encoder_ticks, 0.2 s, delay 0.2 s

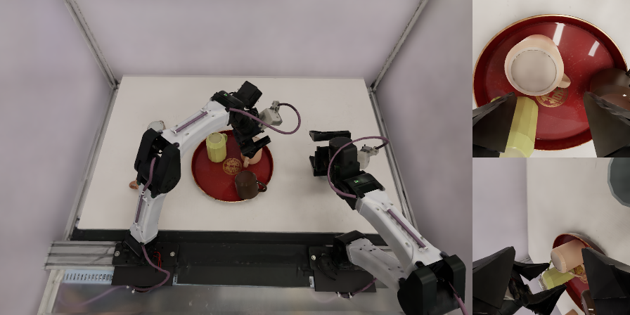R joints 20 52 35 -16 19 93, 308 -219 182, 86 -3 -51, -51 -13 -85, 87. L joints -40 121 109 -54 15 28, 350 -13 118, 10 -43 -90, -95 -32 4, 86. Camera -181 16 939, 50 1 -86, 2 -100 0
2272,2644,2447,1871,2266,3103,87,1598,3427,3287,1439,2223,2368,86

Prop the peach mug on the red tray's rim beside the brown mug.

2272,2644,2447,1871,2266,3103,87,1606,3408,3267,1505,2199,2313,87
